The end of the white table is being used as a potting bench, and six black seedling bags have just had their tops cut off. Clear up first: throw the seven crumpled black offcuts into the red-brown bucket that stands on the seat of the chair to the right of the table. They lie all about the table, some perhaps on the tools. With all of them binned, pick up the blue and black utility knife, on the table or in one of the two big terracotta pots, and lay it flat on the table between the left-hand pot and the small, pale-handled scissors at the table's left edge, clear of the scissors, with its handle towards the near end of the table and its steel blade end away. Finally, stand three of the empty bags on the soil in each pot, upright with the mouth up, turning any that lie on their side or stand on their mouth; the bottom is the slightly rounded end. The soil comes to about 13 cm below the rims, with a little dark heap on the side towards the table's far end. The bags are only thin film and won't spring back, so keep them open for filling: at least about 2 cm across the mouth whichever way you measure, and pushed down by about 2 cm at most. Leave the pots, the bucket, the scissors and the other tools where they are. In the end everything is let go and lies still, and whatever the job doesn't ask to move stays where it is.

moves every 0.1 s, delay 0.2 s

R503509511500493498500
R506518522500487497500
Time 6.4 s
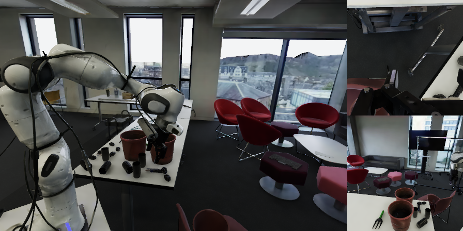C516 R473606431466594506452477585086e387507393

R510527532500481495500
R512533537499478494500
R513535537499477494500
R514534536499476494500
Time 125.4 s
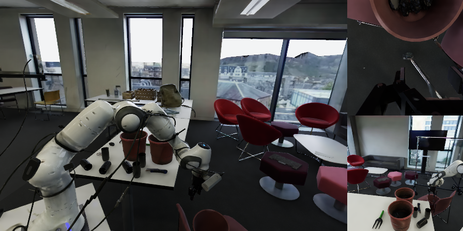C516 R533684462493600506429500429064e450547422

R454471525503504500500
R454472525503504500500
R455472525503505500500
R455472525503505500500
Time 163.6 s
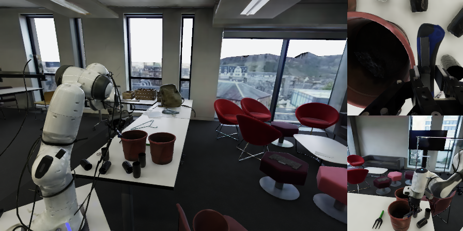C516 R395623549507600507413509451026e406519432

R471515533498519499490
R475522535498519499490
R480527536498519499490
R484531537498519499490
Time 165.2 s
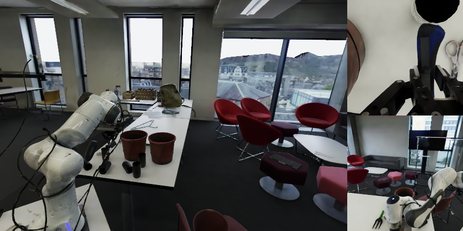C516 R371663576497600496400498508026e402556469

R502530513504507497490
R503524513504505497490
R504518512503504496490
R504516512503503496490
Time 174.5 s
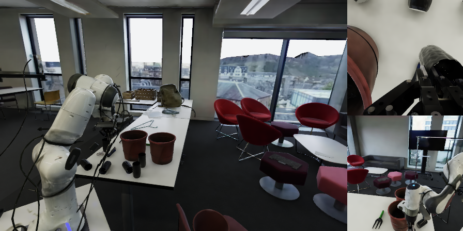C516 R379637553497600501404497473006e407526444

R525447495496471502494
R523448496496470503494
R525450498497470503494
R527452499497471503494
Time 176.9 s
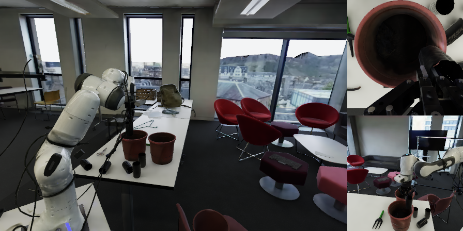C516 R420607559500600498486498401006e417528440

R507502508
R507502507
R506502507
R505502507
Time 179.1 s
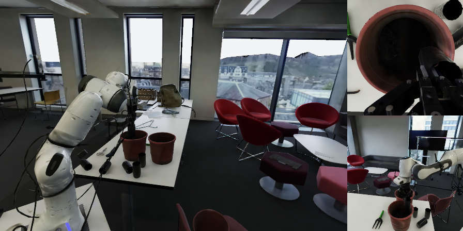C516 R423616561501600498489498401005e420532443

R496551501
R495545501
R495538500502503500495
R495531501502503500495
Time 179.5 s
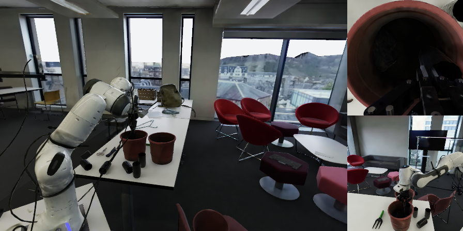C516 R423632561500600497490497401005e423536445

R495525500501503500495
R496518500
R496515501
R496513501502503501495
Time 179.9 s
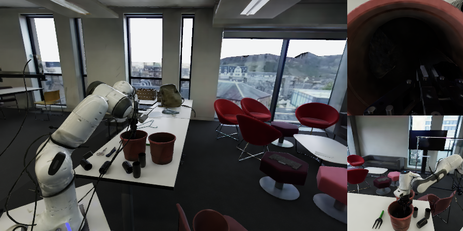C516 R423640561501600497489497401005e424538447

R495513501502503501495
R495512500e499500501
R495512499
R495512498
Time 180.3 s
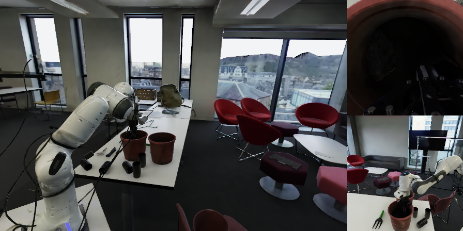C516 R423642561500600498489498401006e425539447

R494508498
R494505498
R495503498
R495504498501503501514
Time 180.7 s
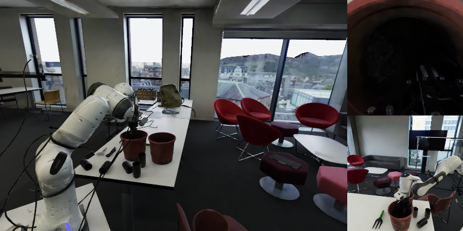C516 R423644561501600498489498401006e425539448

R495505498501503501514
R495505498501503501513
R495503498
R496502499
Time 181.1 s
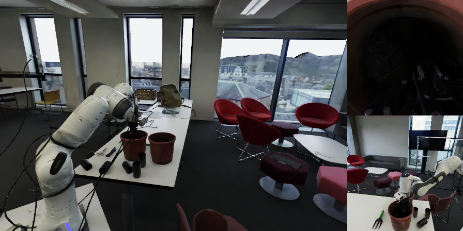C516 R423645561500600498489499401020e425539448

R497501499
R497500499
R498500499
hold
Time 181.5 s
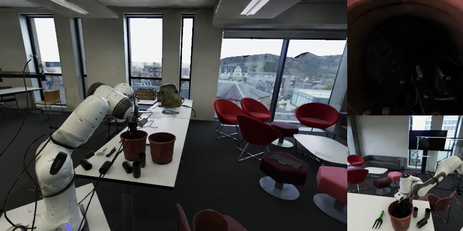C516 R422646561500600499487499401019e425539448

hold
R500498499
R500498499
R500498498
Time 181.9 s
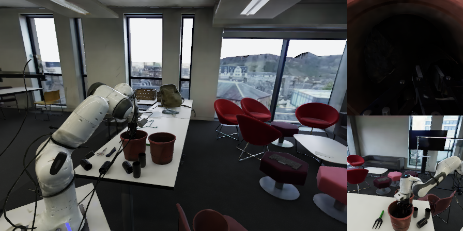C516 R422646561500600499487499401019e425539448

R500499498
R500499498
hold
hold
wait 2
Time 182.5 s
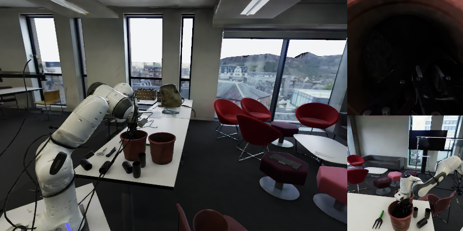C516 R422646560500600499487499401019e424539447

hold
R501476499
R502452497
R506441485
R511439473498498499500
R515455460497497499500
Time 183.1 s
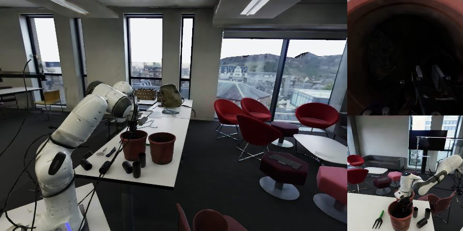C516 R422637561499600501485501401019e423535444

R517471451497497499500
R517482448497497499500
R517493446497497499512
R516499448499497499512
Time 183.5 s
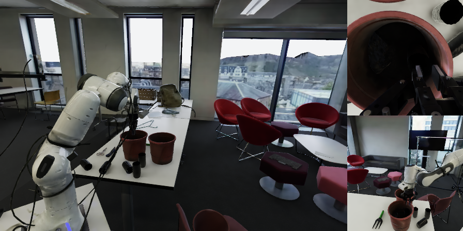C516 R427625550499600500485500401019e420526434

R515504450500497499509e472472467
R514510452500497498500e471475471
R515514453500497498500
R514516455500497497500
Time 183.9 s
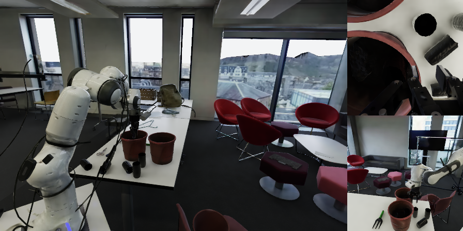C516 R432627536498600499485499401031e416519425

R513520458500497498500
R513523460501497498500
R512524463501497498500
R511527467501497499500
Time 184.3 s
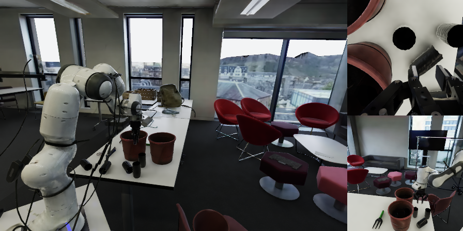C516 R436634522499600498484498401031e411515419

R509526472500496499500
R506524478501496499500
R506520484501496499500
R506513491501496499500
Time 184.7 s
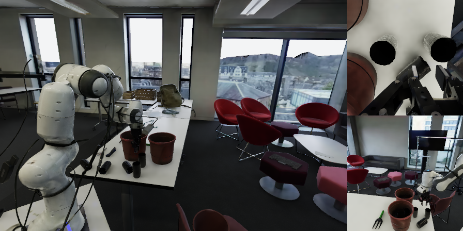C516 R439643512499600498484498401031e409513417

R507510496501496498500
R506509500501496498500
R505510502501496498500
R503510503501496499500
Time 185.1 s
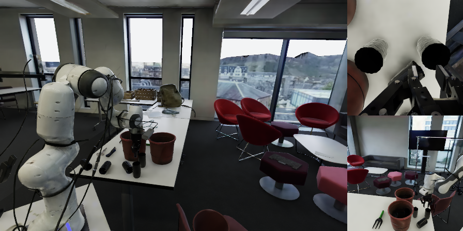C516 R440648508499600498484498401031e410514416

R502510505501497500500
R500510507501497500500
R500511508
R499511509
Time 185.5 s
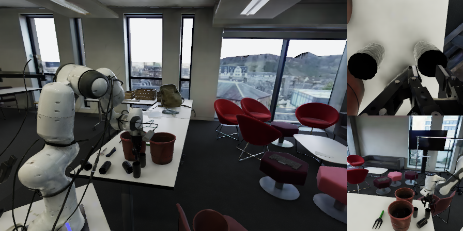C516 R441650505500600498485498401031e411514416

R498508509
R498505510
R498503511
R499502511
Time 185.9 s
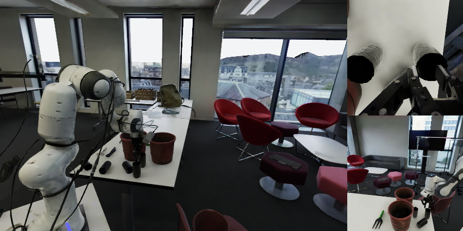C516 R442652505500600498486498401031e413515416

R499502511
R499501511
R499501510
R500500509
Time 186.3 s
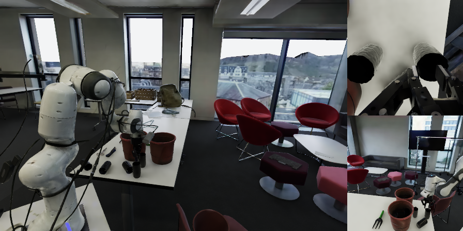C516 R441653505501600499487499401031e413515417

R501500506
R501500503
hold
hold
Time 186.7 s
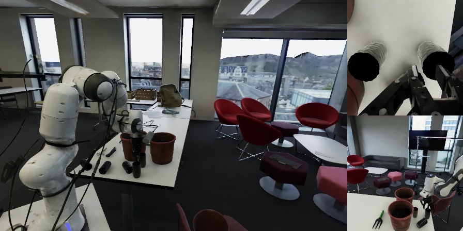C516 R441653508500600500487500401031e415516417

R500499498
R500499498
R500499498
R500499498
R500499498
R500499498
R500499498
R501503499
R502507500
R502512500
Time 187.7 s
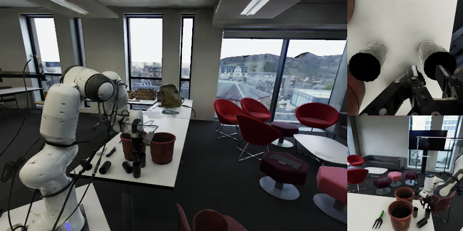C516 R441653508500600499487499401031e416516418

R501515501
R499519502
R498521503
R497521505
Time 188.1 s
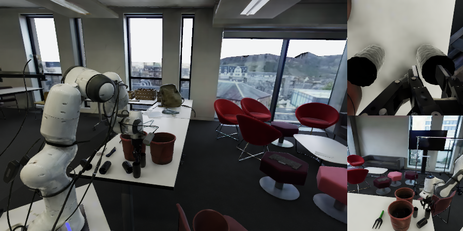C516 R442656506502600497487498401031e417517419

R497520506503500502500
R498516507503500502500
R498513507503500502500
R499507508503500502469
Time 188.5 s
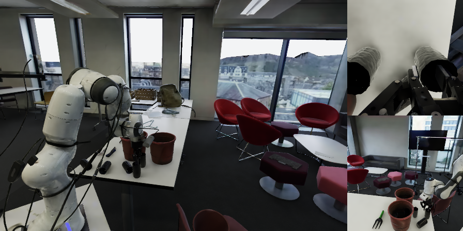C516 R442661505502600496488496401031e420519420

R499502508503500502469
R499500508503500501472
R498500507503500501483
R498500506503500501493
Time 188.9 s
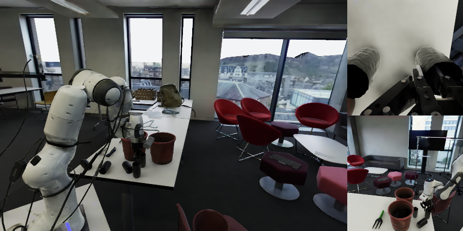C516 R442662506501600496487497401007e422520421

R497500505503500501494
R500477507503500501494
R502453510502500502494
R510433515501498501494
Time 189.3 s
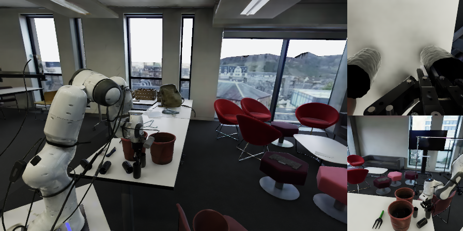C516 R442661507501600497487497401006e420519420

R519422515499496500494
R526422518497495500494
R527425521497495501494
R527433524497495502494
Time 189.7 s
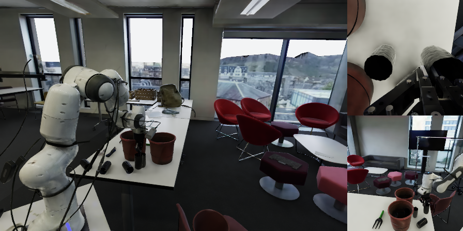C516 R446642513501600498487498401006e415516417

R526439526498494504494
R526443529498494505494
R526446534498494506494e528517515
R530451540499493505494e537525523
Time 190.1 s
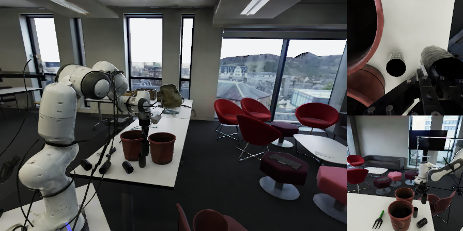C516 R456621520503600495489495401006e413515418

R535457545499493505494
R535472547500493505494
R535485547501494506494
R532495545502494506494
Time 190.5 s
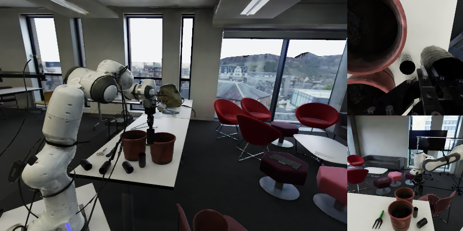C516 R465605530504600494493494400006e420520423

R524501534502495505494
R520505530502495505494
R517506526502495504494
R516506524502495503494
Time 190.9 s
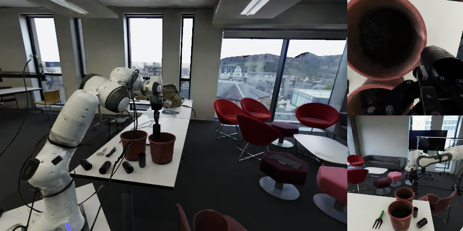C516 R472604540502600495495495400006e428529431

R515506522502495502494
R513505518502495502494
R511504515501495502494
R510503513501495502494
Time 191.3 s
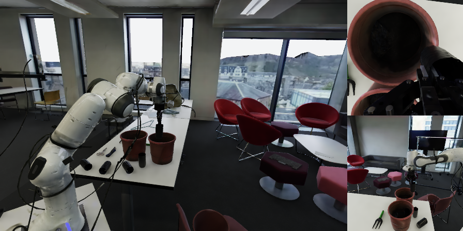C516 R476606546502600497496497400006e431534435

R509503512501496502494
R508503511501496502494
R507503510501496502494
R507503509501496502494
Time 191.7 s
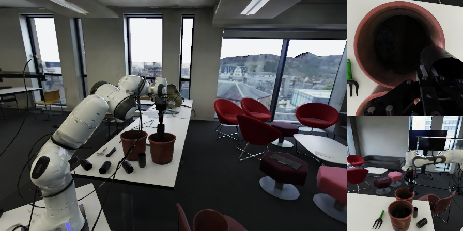C516 R478607549502600498497498400006e432537438

R506503507501496502494
R505502505500496501494
R503501503500496501494
R502500502500496501494
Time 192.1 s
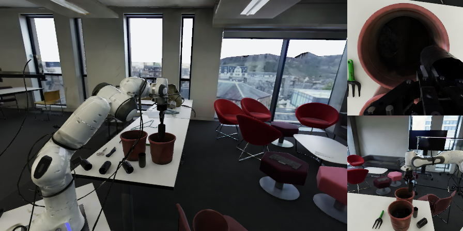C516 R480607550501600499497499400006e433539440

R502500502500496501494
R503500501500496501494
R502500501500497501494
R501501501
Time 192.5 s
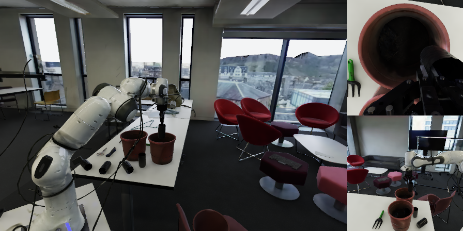C516 R480607551501600499499499400006e433540440

hold
hold
hold
hold
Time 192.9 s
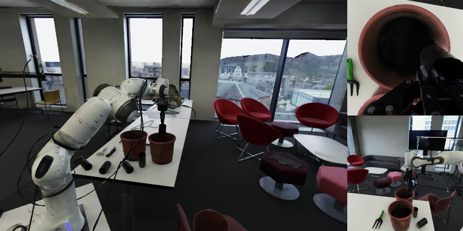C516 R480608551501600499501499400006e433540441

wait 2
R500514502
R501529504
R502542506
R502551506
R502554506
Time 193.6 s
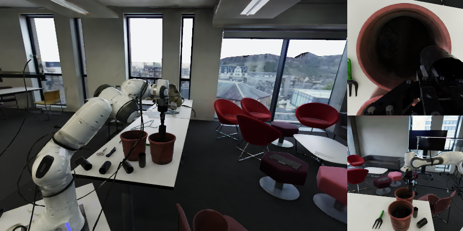C516 R480613551499600497501497400006e434542442

R502553504
R501549502
R500543501502501498494
R500536501502502498494
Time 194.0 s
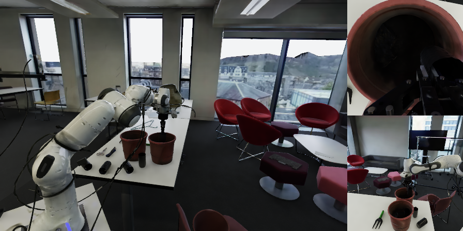C516 R481628552498600497503497400006e437547443

R500530501502502498494
R500524501502503498494
R500517501502503498494
R500514501502503498494
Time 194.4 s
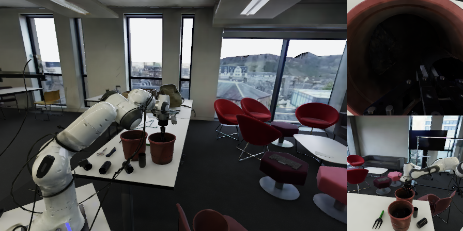C516 R481638552498600497503497400006e438549443

R500512501502503497494
R499512501503503497494
R499511501503502498494
R498511500502502498494
